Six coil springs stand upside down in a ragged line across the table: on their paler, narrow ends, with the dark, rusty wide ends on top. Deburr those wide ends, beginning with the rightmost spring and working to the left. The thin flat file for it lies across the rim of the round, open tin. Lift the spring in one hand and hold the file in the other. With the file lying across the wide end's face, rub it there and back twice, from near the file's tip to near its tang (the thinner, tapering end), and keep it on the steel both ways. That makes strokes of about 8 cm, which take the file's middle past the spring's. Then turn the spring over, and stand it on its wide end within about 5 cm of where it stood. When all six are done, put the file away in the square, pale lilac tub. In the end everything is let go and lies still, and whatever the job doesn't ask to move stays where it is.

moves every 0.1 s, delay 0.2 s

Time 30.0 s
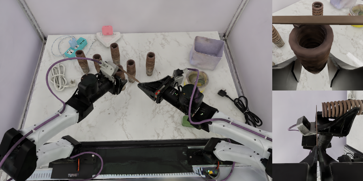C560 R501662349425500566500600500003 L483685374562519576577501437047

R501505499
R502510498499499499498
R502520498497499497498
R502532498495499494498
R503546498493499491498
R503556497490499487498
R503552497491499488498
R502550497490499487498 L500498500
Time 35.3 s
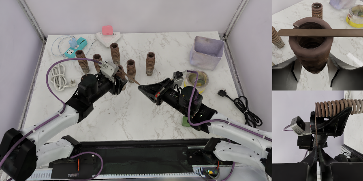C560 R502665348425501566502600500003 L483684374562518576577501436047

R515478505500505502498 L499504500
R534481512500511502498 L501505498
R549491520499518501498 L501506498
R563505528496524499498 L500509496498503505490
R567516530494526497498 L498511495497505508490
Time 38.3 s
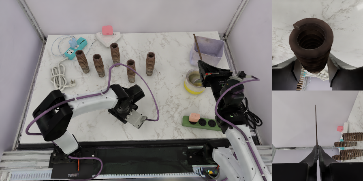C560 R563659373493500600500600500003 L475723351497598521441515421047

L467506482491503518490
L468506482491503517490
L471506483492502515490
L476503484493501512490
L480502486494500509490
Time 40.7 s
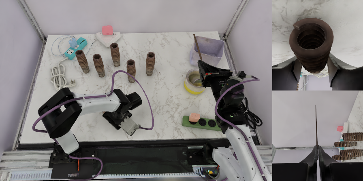C560 R563659373493500600500600500003 L465731345480597514437498423047

L506505500499499497529
L505504499499500497529
L504504499498500498528
L504504499
L504504499
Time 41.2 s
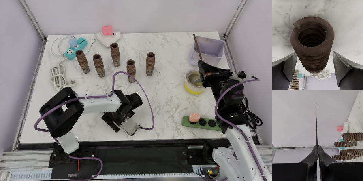C560 R563659373493500600500600500003 L466733346481597514437499423074

L504503498
L503503498
L503490499
L502477500500500499500
L501463501501491498500
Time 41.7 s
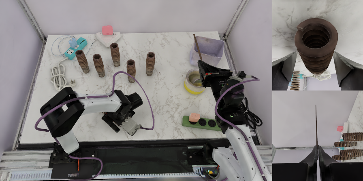C560 R563659373493500600500600500003 L466733346482597514437500423075

L502451502502483497500
L500456501502463494500
L496467498502447492500
L491479495500434491500
L491486493499428491500
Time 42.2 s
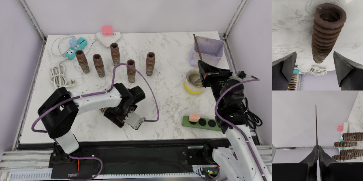C560 R563659373493500600500600500003 L469723348485598513449504414075

L495490492499425490500
L498490493499424490500
L499491493499423490500
L501491495499423491500
L501493498497423493500
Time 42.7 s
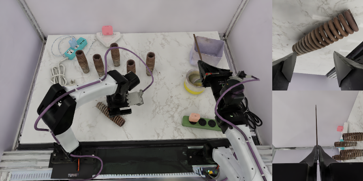C560 R563659373493500600500600500003 L467719348490599504519506402075

L501494500495423494500
L501495503492423495500
L499497505490423497500
L499499505488424498500
L499499505487424498500
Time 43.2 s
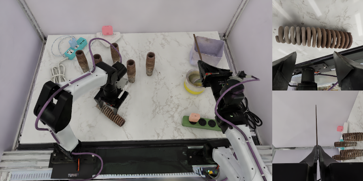C560 R563659373493500600500600500003 L464719348499600493592498462075

L499499505486424498500
L498501503485424498500
L499501501487435499500
L501499503490446499500
L504495505495465499500
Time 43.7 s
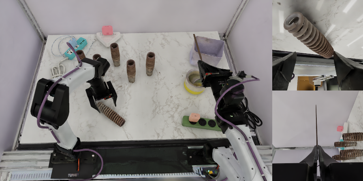C560 R563659373493500600500600500003 L461721350511598482588498547075

L504493505499478498500
L503493503500488499500
L501494501501492499500
L500494501501494499500
L499494500501495499500
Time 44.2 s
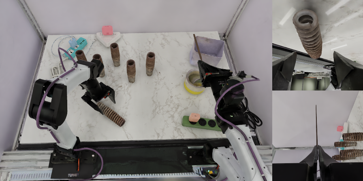C560 R563659373493500600500600500003 L462722351518596480567503574075

L499495500501497499500
L499497500
hold
hold
hold
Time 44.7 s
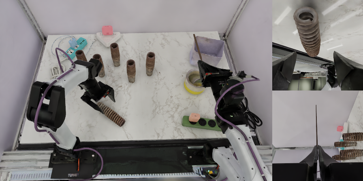C560 R563659373493500600500600500003 L462720351520596483564501577075

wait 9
L502504496
L504507494
L509515488500499500500
L515521485
L518524487503498499500
L519522493505498498500
L516519503507498498500
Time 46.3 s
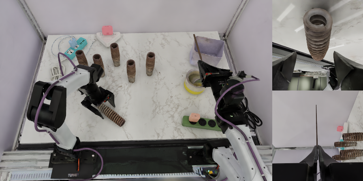C560 R563659373493500600500600500003 L462725345518596477564506577075

L513519508507498498500
L510515510506498498500
L508514509505499498500
L507510507504499499500
L506506506503500499500
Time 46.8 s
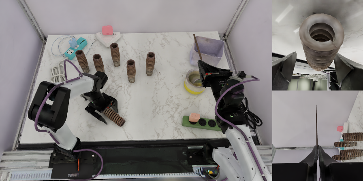C560 R563659373493500600500600500003 L465732343519596480563504578075

L506503505503500499460
L505503504502500499460
L505502504502500499460
L504502502501500500460
L504502502501500500460
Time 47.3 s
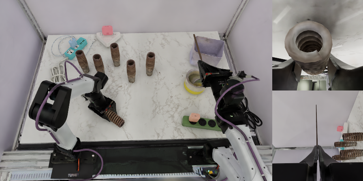C560 R563659373493500600500600500003 L466734344520596481562502578046

L504502502501500500460
L503502502
L503502502
L504492501501500499490
L505482501
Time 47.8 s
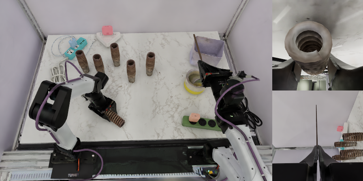C560 R563659373493500600500600500003 L466734344520596481562502578046

L508460502502501497490
L509438504503501496490
L517428512511505496490
L524429516517509497490
L534447518525516500490
L539462523530519503490
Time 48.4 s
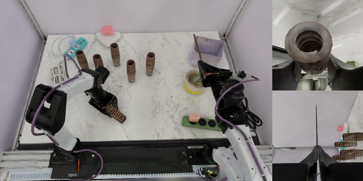C560 R563659373493500600500600500003 L470722346521597486565497576046

L543470532537521503490
L546469543542522502490
L551465553548522499490
L554462558550523498490
L557460559551523498490
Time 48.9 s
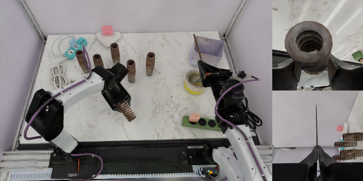C560 R563659373493500600500600500003 L484713349516598510584482552046

L558457560552523498490
L560453562553523497490
L562447562554523495490
L563442562554522494490
L563439561555522494490
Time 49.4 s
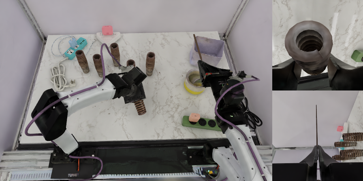C560 R563659373493500600500600500003 L502710360523586545595470509046

L562437558555522493490
L561435556555522493490
L558435553554521492490
L557433552553520492490
L551436556547515491490
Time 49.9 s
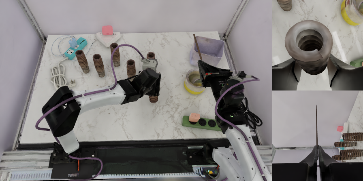C560 R563659373493500600500600500003 L522704374542559568590478463046

L547437559541512490490
L544439562533507487490
L542434566527503484490
L535435560523500482490
L529441550520499483490
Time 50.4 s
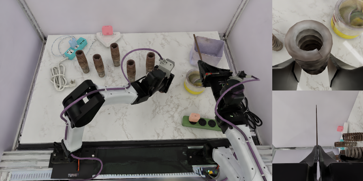C560 R563659373493500600500600500003 L537708387555541573580498440046

L522451535518499484490
L517459526516499485490
L514462522515499484490
L512462522515498484490
L510463520514498485490
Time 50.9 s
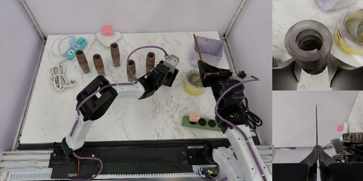C560 R563659373493500600500600500003 L543712397556537574580501440046

L508467518513498486490
L505468517512498488490
L503471515510498490490
L501478513508498493490
L499485511506499496490
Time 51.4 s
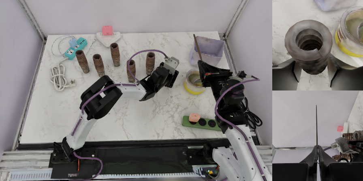C560 R563659373493500600500600500003 L545715398557533575580500440046

L497494509504499498490
L495502508502499500490
L495501508
L495501508
L495501508503499500530
L495501508503499500530
L495501508502499500529
L496496509503499499500
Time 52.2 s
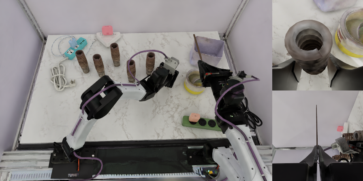C560 R563659373493500600500600500003 L544716398557533575580500439059

L497490509504498498500
L499488507504499497500
L501489504503499497500
L498490496502499498500
L493490489
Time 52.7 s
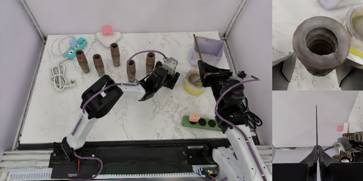C560 R563659373493500600500600500003 L543718400556533576580501440075

L482486473
L475473461
L472456460504493495500
L475445466507488493500
L477449479508479492492
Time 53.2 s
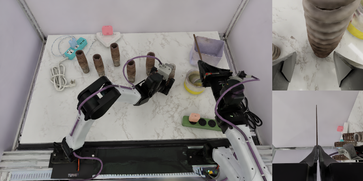C560 R563659373493500600500600500003 L535722392554538575580503440075

L473463489507471494492
L468474499506465495494
L464479502505461496500
L462479505505460496500
L462478506505460496500
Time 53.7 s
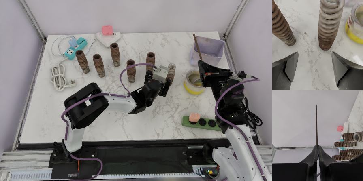C560 R563659373493500600500600500003 L528709385541529586590504456068

L472479516504468496500
L481485524503477497500
L488494519502485499500
L491503511500491501500
L492504505499494502500
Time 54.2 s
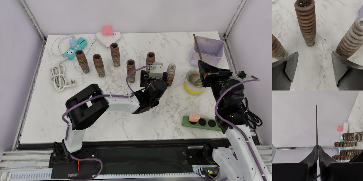C560 R563659373493500600500600500003 L518703390507522597600500493068

L497499501499496501500
L497498501499496501500
L497498501500496501500
L498497501500497500500
hold
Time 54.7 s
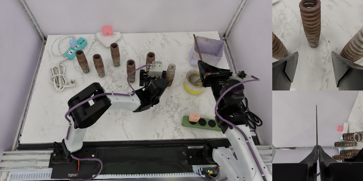C560 R563659373493500600500600500003 L517704392503522597600502497068

hold
hold
hold
hold
L501503505
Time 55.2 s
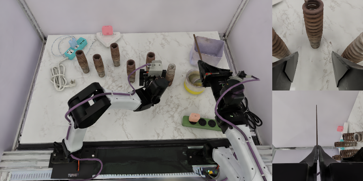C560 R563659373493500600500600500003 L516704392500522597600502500068

L501506511
L500512525
L499515537
L501514544
L504511543501503499500
L508506538501505499500
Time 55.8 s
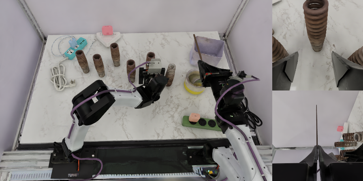C560 R563659373493500600500600500003 L514709399496523597600503503068

L510502534502505498500
L509499527502506498500
L508499522501505499500
L507498513501505499500
L507496507501505499500
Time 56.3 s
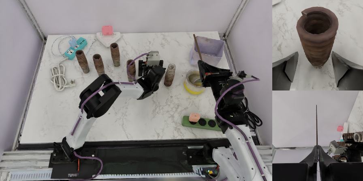C560 R563659373493500600500600500003 L514713413496523597600502504068

L506497502501505500500
L505497502501504500500
L505497502501504500500
L505497502501504499500
L504497502501503499500
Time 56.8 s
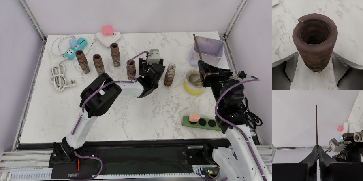C560 R563659373493500600500600500003 L515713415497523597600502503068

L502498501
hold
hold
hold
L499501499
